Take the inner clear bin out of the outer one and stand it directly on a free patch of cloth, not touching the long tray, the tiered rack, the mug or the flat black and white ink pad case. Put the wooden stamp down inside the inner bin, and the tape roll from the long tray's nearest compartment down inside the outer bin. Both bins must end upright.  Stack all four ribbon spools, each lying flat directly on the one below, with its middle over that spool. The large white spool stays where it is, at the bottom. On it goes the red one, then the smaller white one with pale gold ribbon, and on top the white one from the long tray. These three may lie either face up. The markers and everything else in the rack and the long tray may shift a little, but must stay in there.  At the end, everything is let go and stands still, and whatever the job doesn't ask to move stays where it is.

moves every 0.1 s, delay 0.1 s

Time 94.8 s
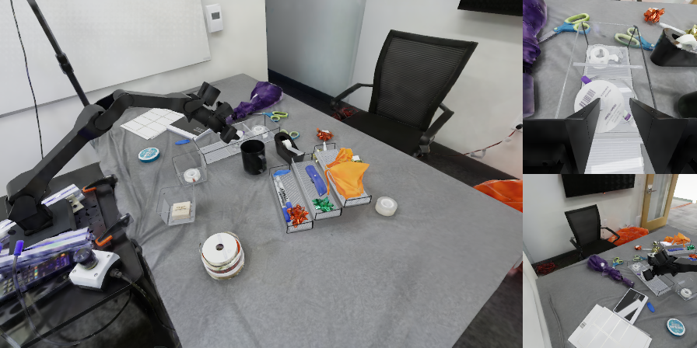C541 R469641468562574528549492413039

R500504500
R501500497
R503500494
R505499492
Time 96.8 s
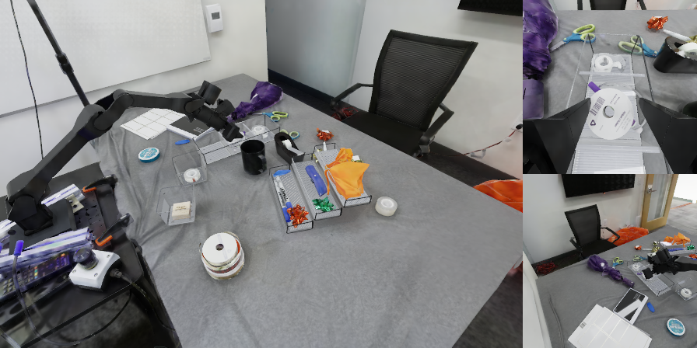C541 R471638471561571536553497415080

R499502505502498500506
R499502505
R500501504501499500500
R500501503
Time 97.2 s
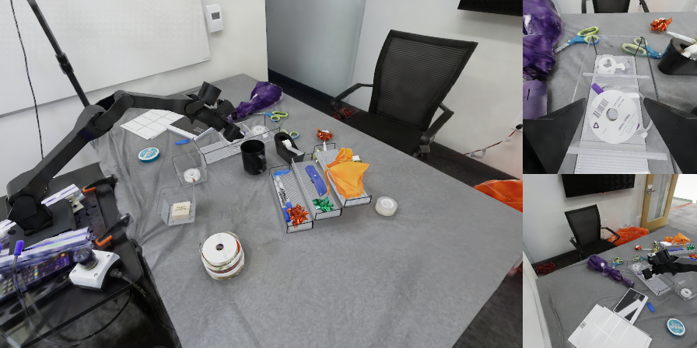C541 R470638473561570538555498416086

hold
hold
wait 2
R502503500501501499500
R503508502501502498500
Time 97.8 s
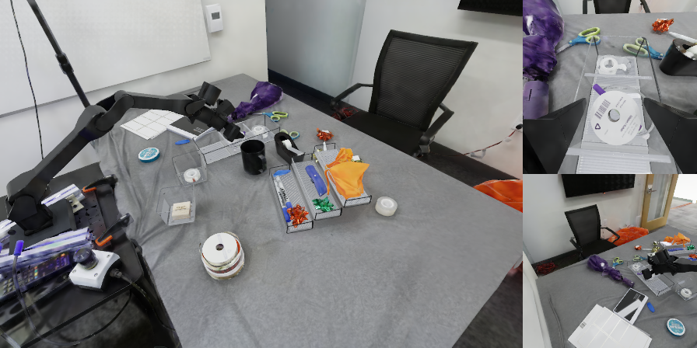C541 R471638473561569539555499416086

R504512501
R503511501
R499509500500500502500
R496508498499500503500
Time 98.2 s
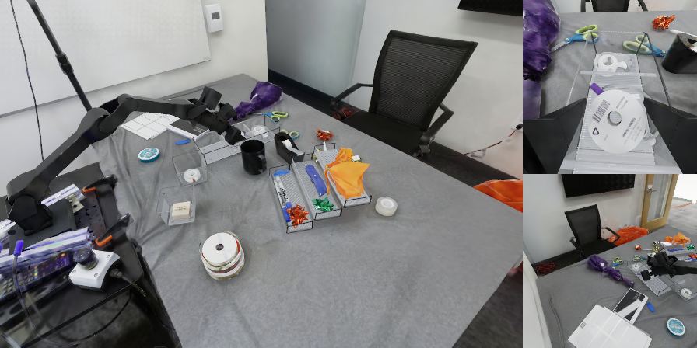C541 R472643473562568538553499416086

R495508496497500504500
R494508496497500505500
R496504498498500503481
R499502499499500501481
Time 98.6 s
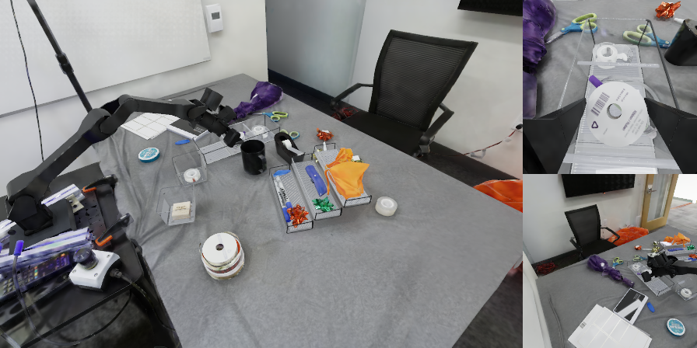C541 R469645472558573536554499416081

R500500500500500500486
R500500500500500500488
R500501500500501500488
R500500500500500500488
R500488500501500499490
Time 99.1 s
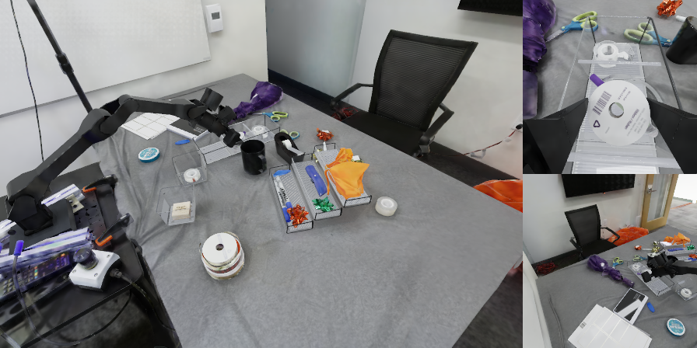C541 R470645472558573536553499415079

R500474501502500498490
R502462493502501497490
R502454486502500496490
R501462471
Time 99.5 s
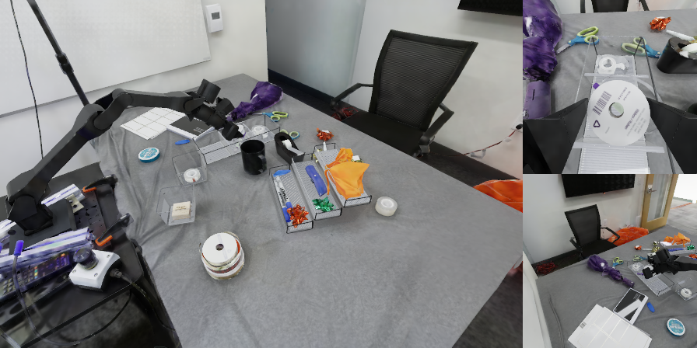C541 R470632470561570537553499415079

R501468462
R501472457
R500470457
R500473462
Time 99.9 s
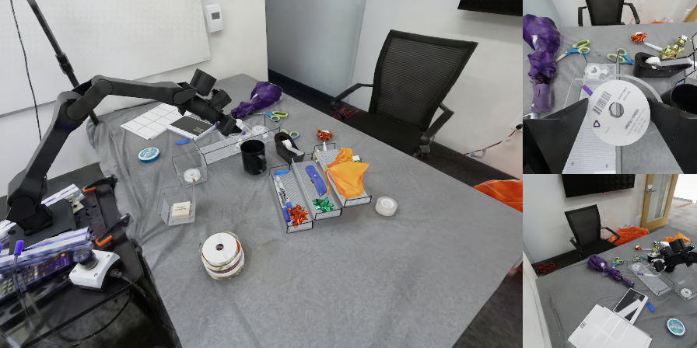C541 R471619454561569538553499415079

R500478468
R500488483
R500496494
hold
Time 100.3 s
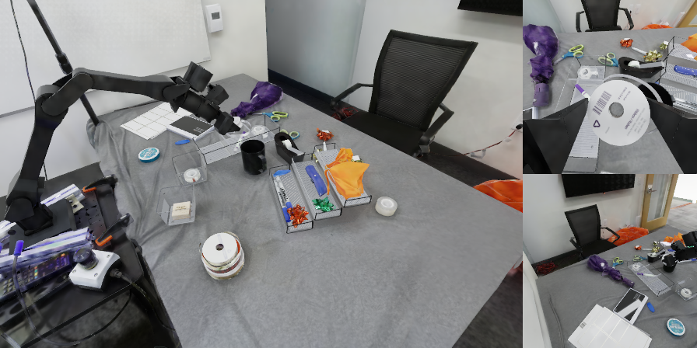C541 R471613446561569538553499415079

hold
hold
hold
R503501493500502500490
R511505472500505502490
